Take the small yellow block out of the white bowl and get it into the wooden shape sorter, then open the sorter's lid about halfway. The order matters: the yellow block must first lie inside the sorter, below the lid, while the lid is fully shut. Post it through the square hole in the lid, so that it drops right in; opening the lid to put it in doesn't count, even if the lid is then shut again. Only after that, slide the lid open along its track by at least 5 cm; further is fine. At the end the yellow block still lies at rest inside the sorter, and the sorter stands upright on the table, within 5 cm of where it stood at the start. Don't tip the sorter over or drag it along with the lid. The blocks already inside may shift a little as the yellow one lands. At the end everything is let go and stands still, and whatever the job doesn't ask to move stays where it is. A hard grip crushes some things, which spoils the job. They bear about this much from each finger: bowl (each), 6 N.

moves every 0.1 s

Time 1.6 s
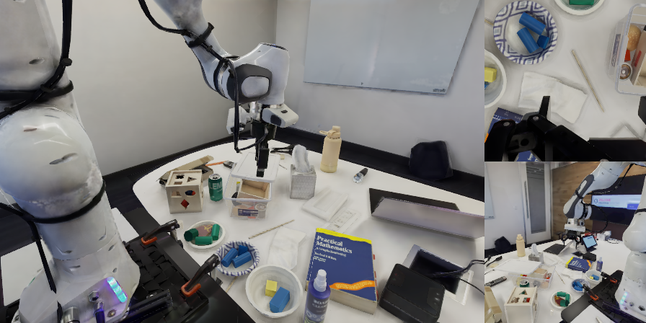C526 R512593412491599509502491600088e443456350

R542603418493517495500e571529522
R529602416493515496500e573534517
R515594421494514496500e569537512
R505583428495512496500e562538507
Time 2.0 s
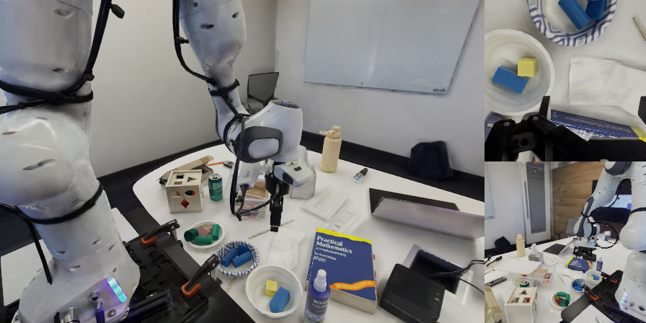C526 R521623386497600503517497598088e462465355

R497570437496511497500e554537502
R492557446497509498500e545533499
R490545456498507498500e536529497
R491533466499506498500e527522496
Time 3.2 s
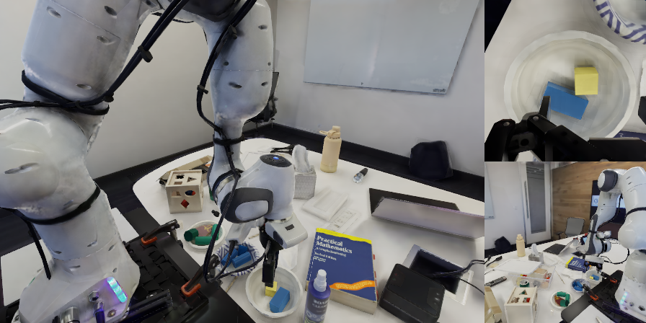C526 R517645365500600500528500596088e480479355

R499497499
R499497499
R499497500
R499497500
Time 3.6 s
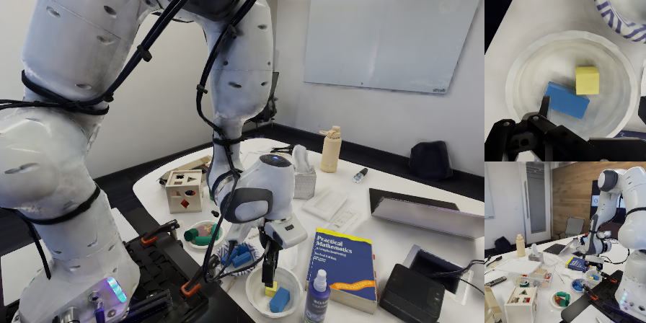C526 R517645365500600499528500596088e480478355

R500498500
hold
hold
hold
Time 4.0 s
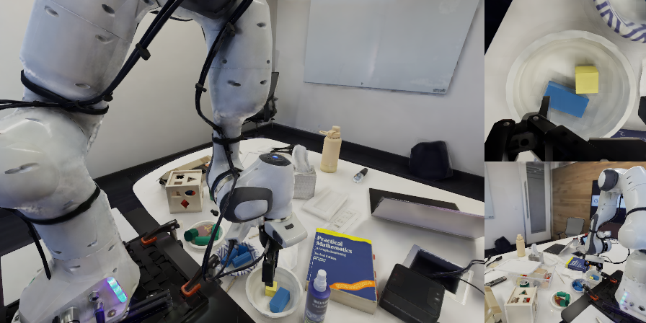C526 R517644365500600500528500596088e480478355

hold
hold
R499508501500500501460
R499513501500500501460
R498517501500500501460
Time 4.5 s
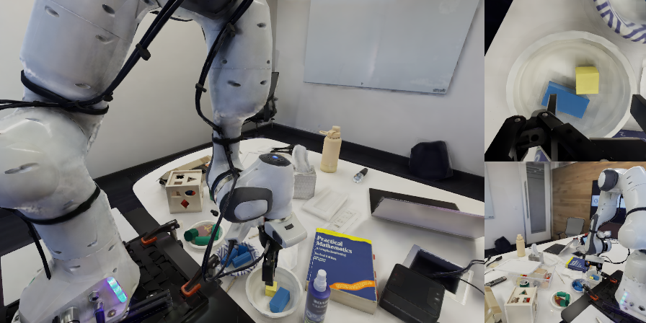C526 R517645365500600499528501596071e480478355

R499520502500500500465
R501521503500500500474
R502521503500500500484
R504521504500501500494
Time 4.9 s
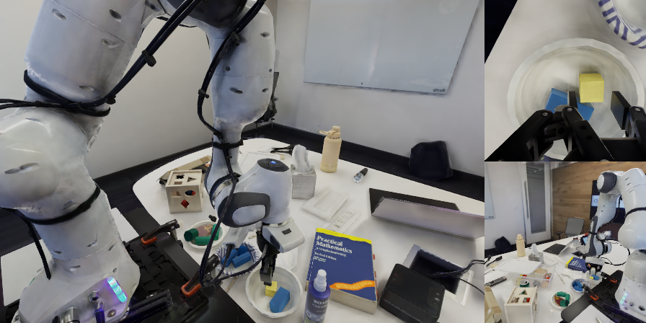C526 R515648364499600499528501596040e482480355

R505520505
R505519505
R505517505
R504514505
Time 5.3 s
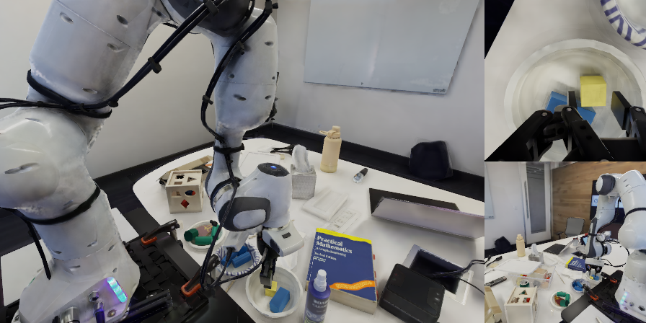C526 R515651364499600499529501596041e484483356

R504511505
R504510505
R504509505
R504509505
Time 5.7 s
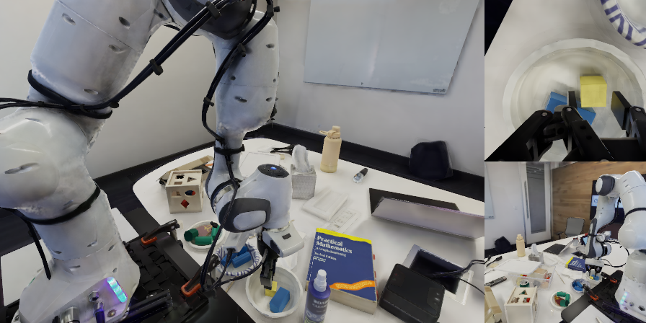C526 R516651364499600499529501596041e484484356

R504508505
R502507504
R501504503
R500502502
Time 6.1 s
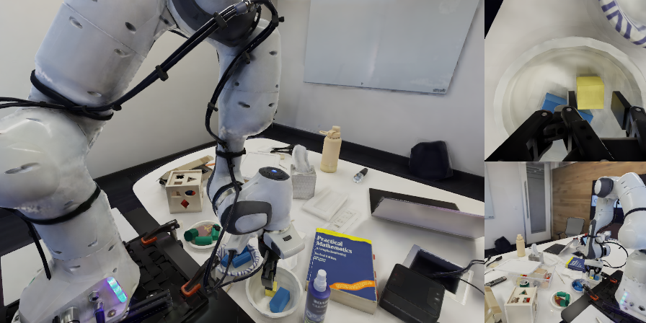C526 R516654366500600499529501596041e486486357

hold
R500498500
R500497499
R500497499
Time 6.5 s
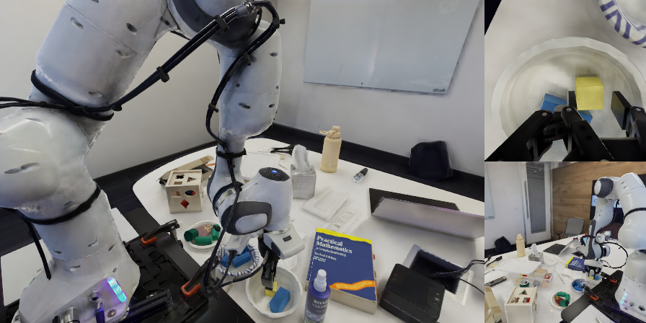C526 R516654366500600499529501596041e486486357

R499497500
R499497500
R499497500
R499497499
R499497499
R499497499
R499498499
R498498499
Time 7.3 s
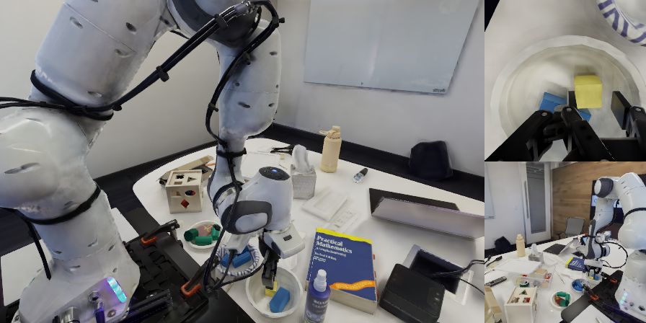C526 R517653366500600499529501596041e486486357

R498499499
R498499499
hold
hold
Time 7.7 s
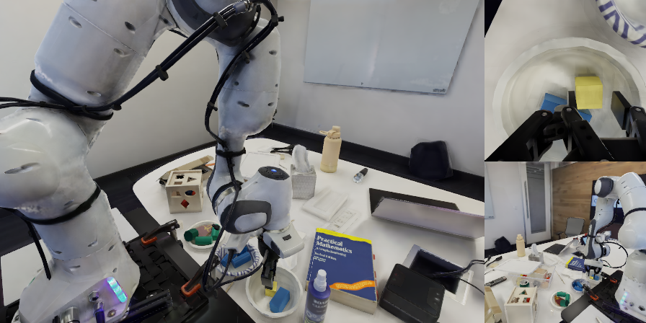C526 R516653366500600499529501596041e486485357

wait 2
R500503499500499500500
R499505499
R499507499
R500509500
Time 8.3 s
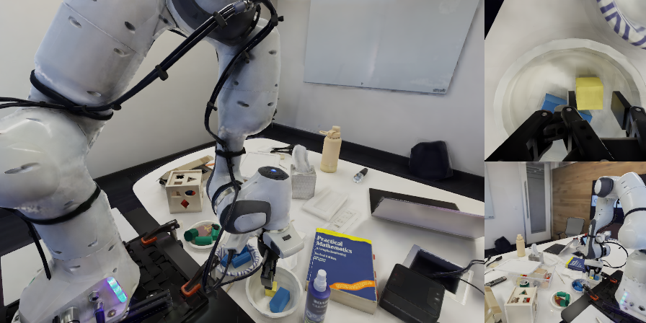C526 R516653366500600499529501596041e486486357

R500511500
R501513500
R501514500
R502515500
R504516501
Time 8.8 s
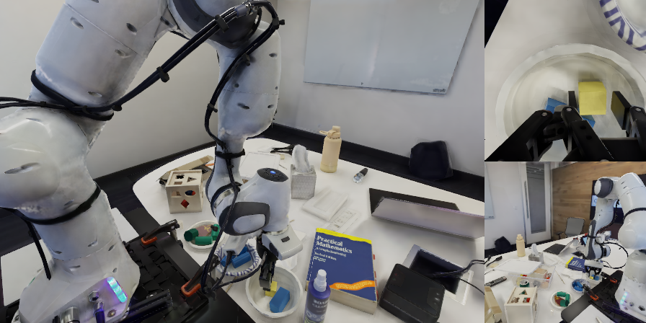C526 R515654365499600499529501596041e486486358

R505517501
R506517502
R506517502
R506517502
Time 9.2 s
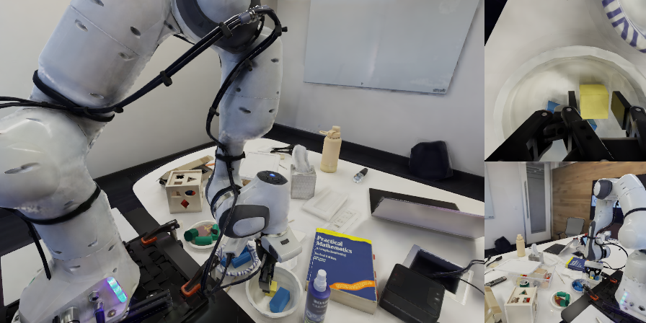C526 R515656365499600499528501596041e487488358

R506518502
R506516502
R506514502
R506512502
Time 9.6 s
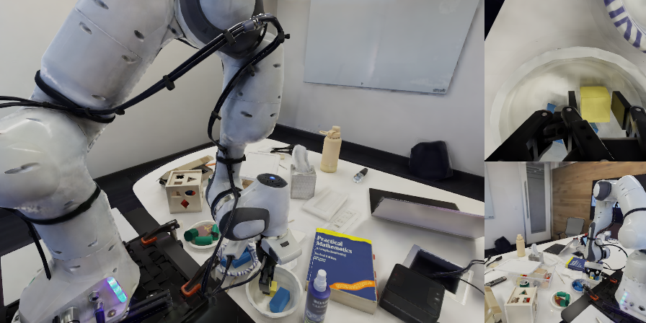C526 R515658365499600499528501596041e488490358

R506510502
R505509502
R503507501
R502504501
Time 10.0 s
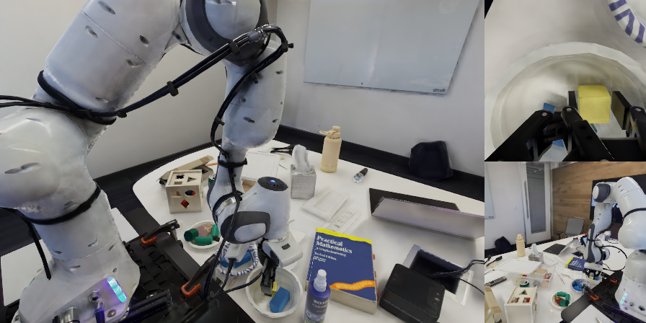C526 R516660366500600499528501596041e490492359

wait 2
R500498500
R499498500
R499498500
R499498500
R499498500
R499498499
R499498499
R499498499
R499498499
R499498499
R499498500
R499498500
R499498500
R499498500
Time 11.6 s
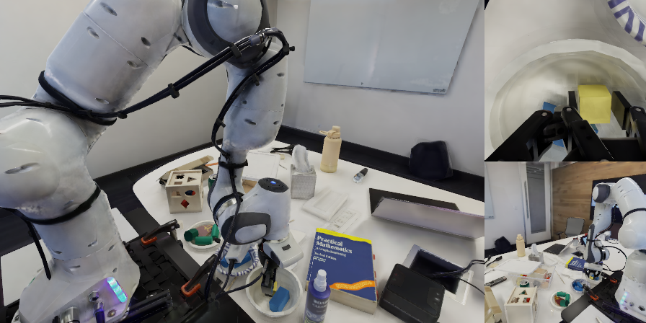C526 R516661366500600499528501596041e490493359

R499498500
hold
hold
hold
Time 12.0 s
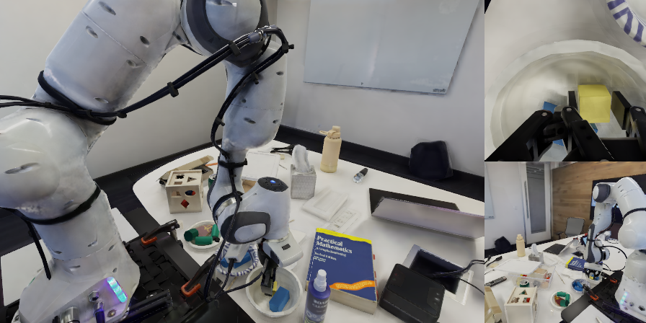C526 R516660366500600500528500596041e490492359

hold
hold
R500501500500499500460
R500501500500499500460
R500501500500499500463
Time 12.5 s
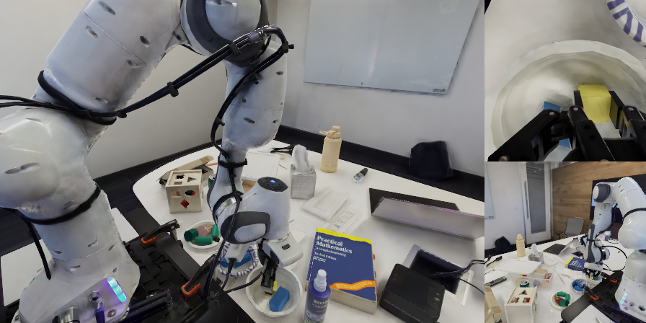C526 R516660366500600500528500596030e490492359

R500501500500499500470
R500501500500499500471
R500501500500499500471
hold
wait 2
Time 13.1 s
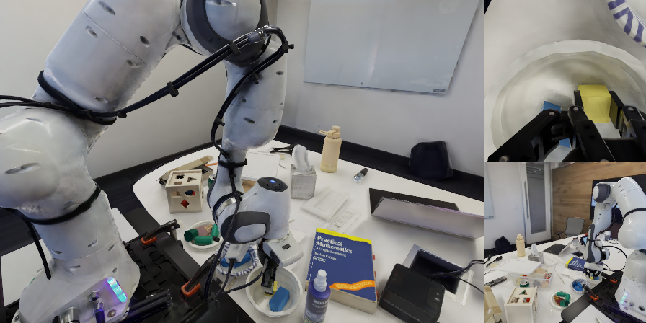C526 R516660366500600500528500596030e489491358

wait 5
R500477499
R500452499
R493435506500492500490
R486424512500484501490
R473428524500478501490
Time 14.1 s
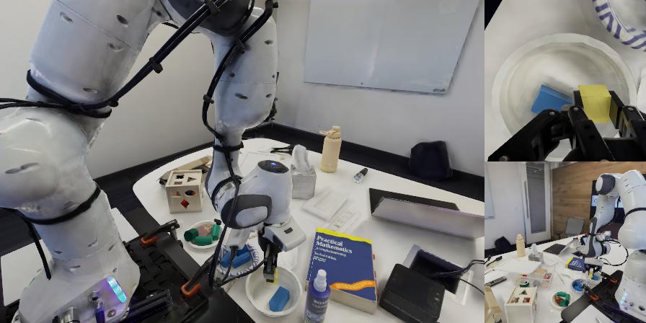C526 R517650368501600500521500598030e483482356

R463436533499475501490
R458450537499476500490
R458462538499477500490
R464471533499480500490
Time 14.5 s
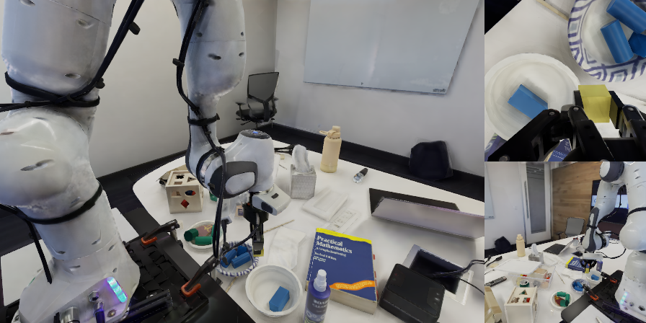C526 R506634380500600501494499600030e467469357

R467476530499481500490
R470478530499481500490
R472479529499482500490
R471480532499481500490
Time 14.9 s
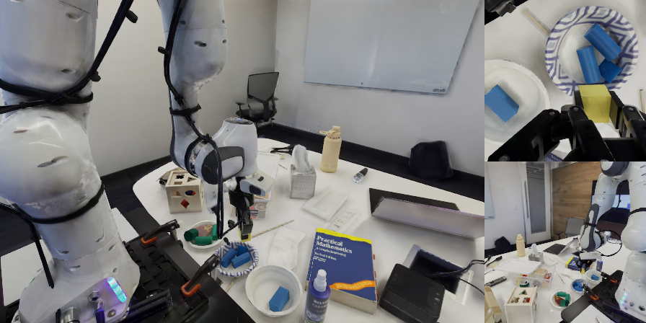C526 R496629389500600500475500597030e460465359

R470480533499481500490
R471481532499482500490
R471482533500482500490
R471483533500481499490
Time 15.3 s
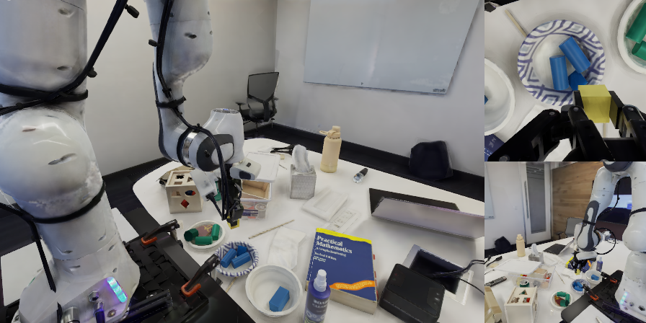C526 R489626398499600500459500591030e454462360

R472485532500482499490
R471486532499481499490
R470486534499481499490
R472487533499482499490
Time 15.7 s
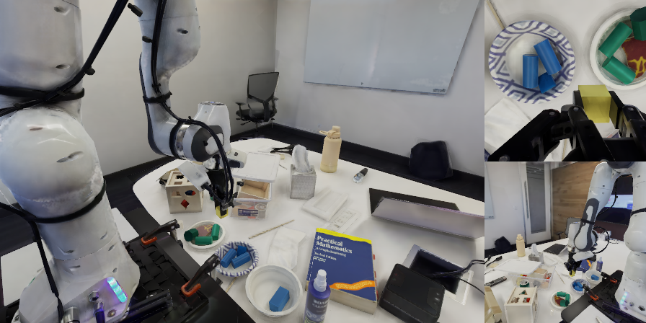C526 R478623409500600501440499580030e449461362

R473487536499481499490
R474488538499481499490
R476489537499482499490
R475490539499482499490
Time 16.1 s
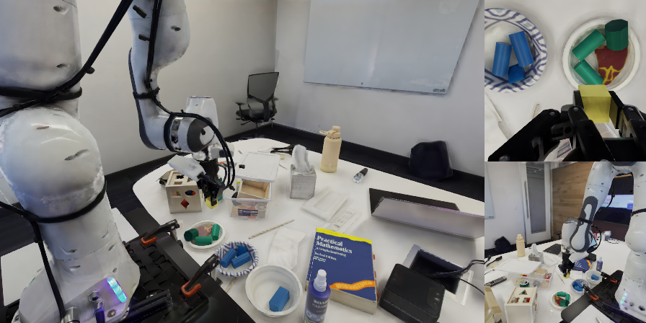C526 R470621417500600500428500569030e446460363

R473491540499481499490
R474492539499481500490
R473493540499481500490
R472495541500481500490
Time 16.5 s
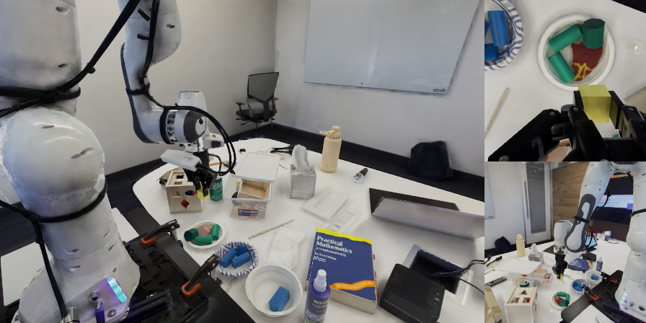C526 R461618428500600500414500551030e443460366

R473498540500482500490
R471500541499482500490
R470502542499481500490
R471502542499482501490
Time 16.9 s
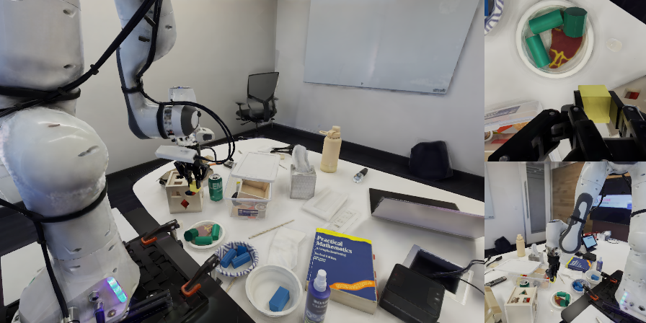C526 R452617438501600501406501534030e442462369

R470504544499481501490
R469505544499481501490
R471506543499482501490
R469507544499482501490
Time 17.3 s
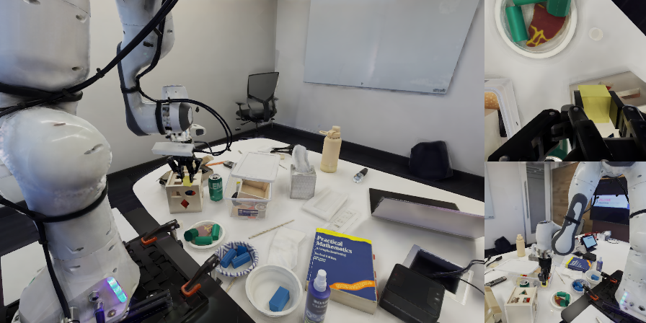C526 R445618447501600501402500518030e442464374

R469509544499481500490
R470509543499482500490
R478508533499487500490
R481510529499492501490
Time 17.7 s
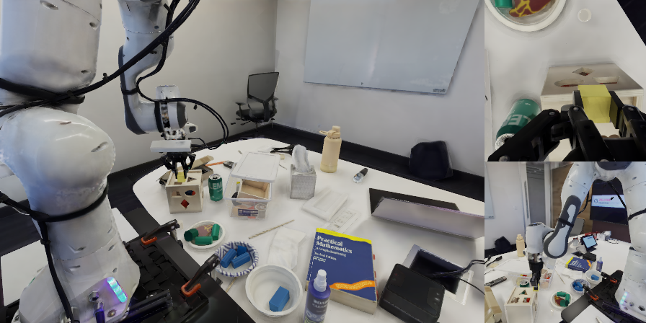C526 R436619457501600501400501499030e442468380

R484510525499495501490
R485511524499496500490
R485510523499497500490
R486509521
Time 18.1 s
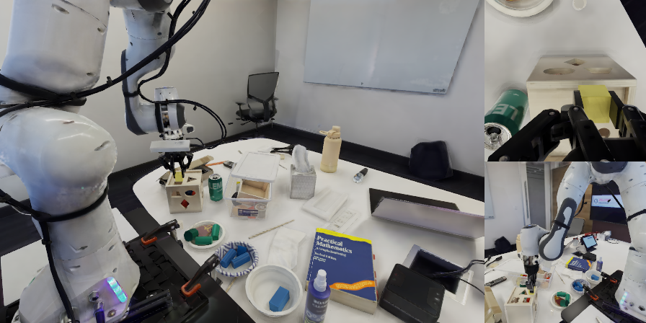C526 R432621462500600501400500494030e443471384

R488508518
R491507516499500500490
R492507515
R493507515499500499490
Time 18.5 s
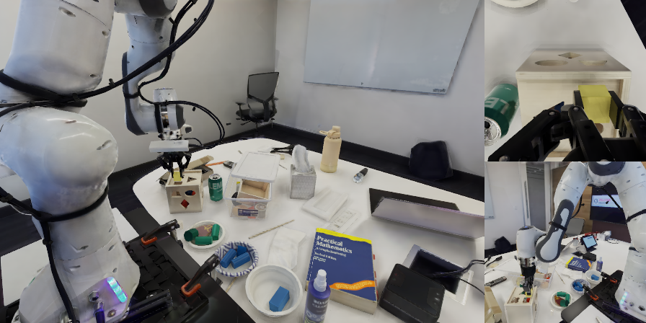C526 R430622465499600501400499492030e443473387

R492506515
R493506512
R495505510
R497504508
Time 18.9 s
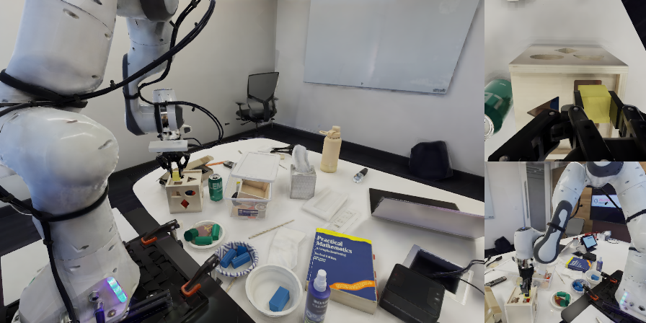C526 R428623467499600501400499491030e443474388

R499503507
R499503506
R499503506
R499503506
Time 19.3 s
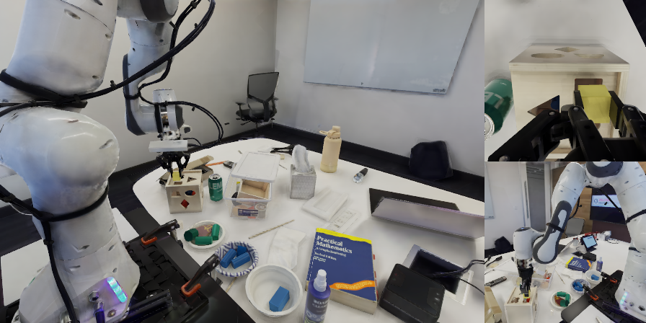C526 R428623467500600500400500491030e443474389

R499502504
R499501502
hold
hold
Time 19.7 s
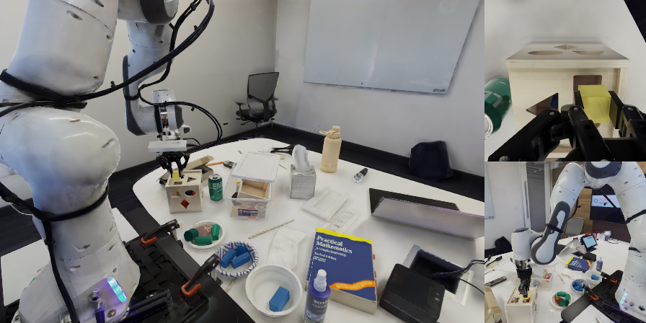C526 R428624469500600500400500493030e442475390

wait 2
R501501499
R501503498
R501505498
R500507498
R499508499
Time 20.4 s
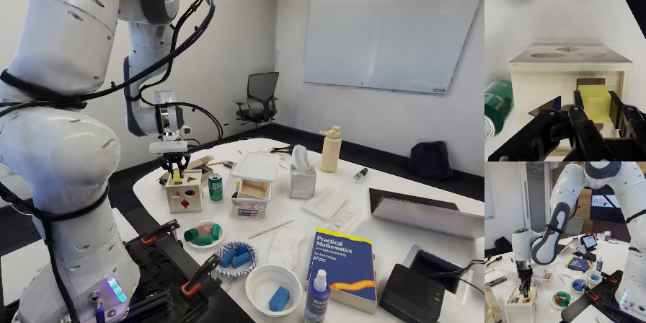C526 R429625468501600499400501493030e442475390

R498508500
R498508502
R497508503
R497508504
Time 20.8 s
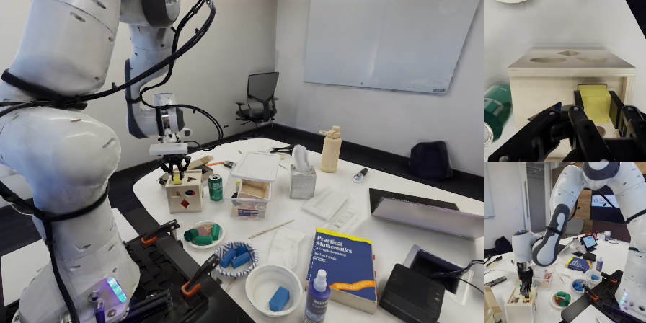C526 R429627467501600498400501493030e442476391

R497509504
R497509504
R497509504
R497509504
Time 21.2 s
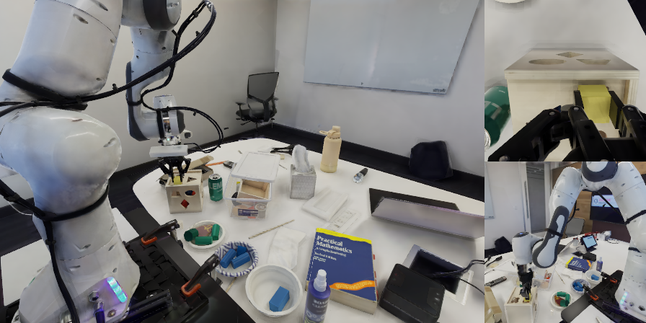C526 R429629467502600498400501493030e442478392

R497508504
R497508504
R497508504
R497508503502499502490
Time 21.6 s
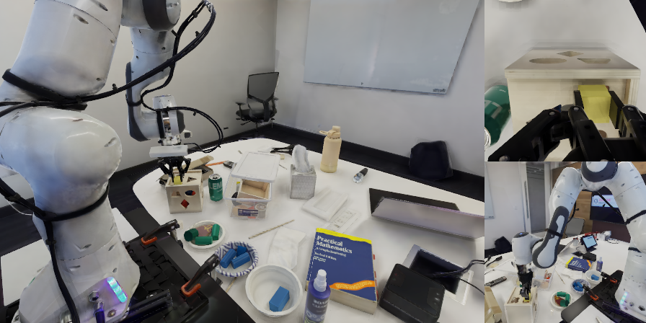C526 R429629467502600498400502492030e442478393

R497508503502499502490
R497508503502499502490
R497508503502499502490
R497508503502500502490
R497508503502500502490
R497508503502500502514
R497508503502500502510
R497508503502500502510
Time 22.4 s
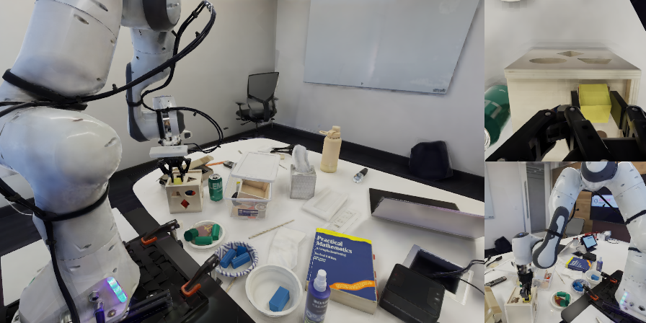C526 R429630467502600498400502492038e442478393

R497507503
R498504503
R498500503
R499497502
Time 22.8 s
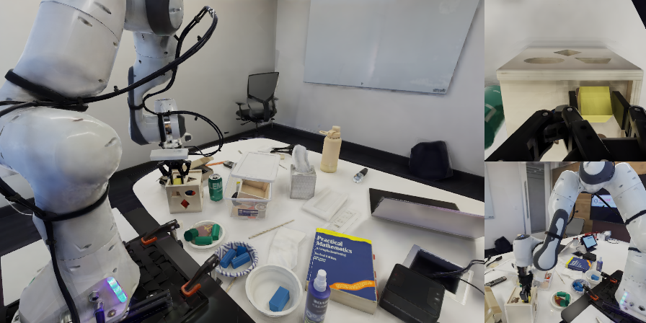C526 R428632468500600500400500493040e443480394

R500496501
R500497500
R501497499
R501497498
R501497498
R501497498
R501497498
R501498498
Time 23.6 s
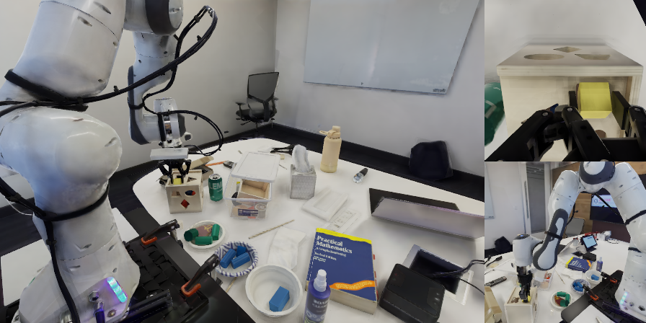C526 R428631469500600500400500492040e443480394

R500498497
R500499497
R500500496
R500500497
R500500497
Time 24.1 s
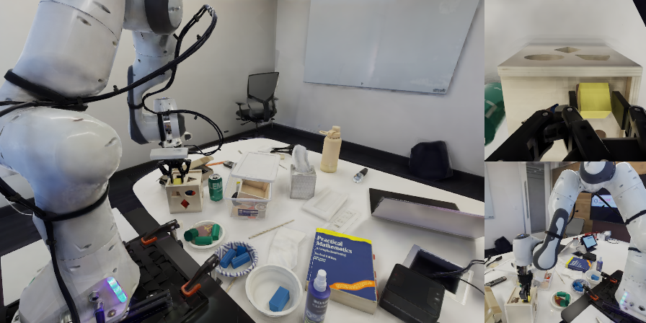C526 R428631468501600500400501492040e443479394

hold
hold
hold
hold
R500500500500500500461
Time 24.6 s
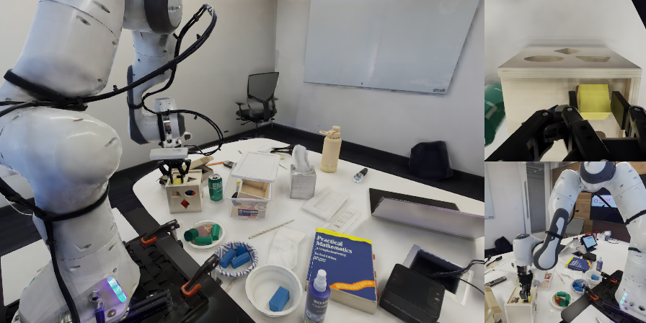C526 R428631468501600500400501492038e443479394

R500500500500500500461
R500500500500500500464
R500500500500500500471
R500500500500500501471
R500500500500500501471
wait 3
